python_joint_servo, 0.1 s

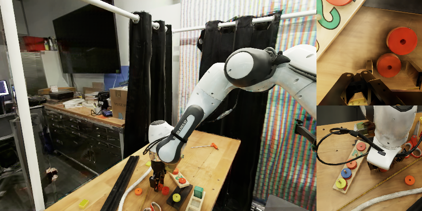R joints -17 48 19 -107 -29 150 4, 617 31 12, 0 0 -100, -30 95 0, 52. Camera 138 476 597, 70 -67 -24, -69 -72 -3
arm.servo_j([-0.300, 0.833, 0.339, -1.862, -0.503, 2.619, 0.064])
arm.gripper.move(0.052)

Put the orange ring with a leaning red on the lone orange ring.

arm.servo_j([-0.302, 0.824, 0.340, -1.872, -0.502, 2.619, 0.063])
arm.gripper.move(0.053)
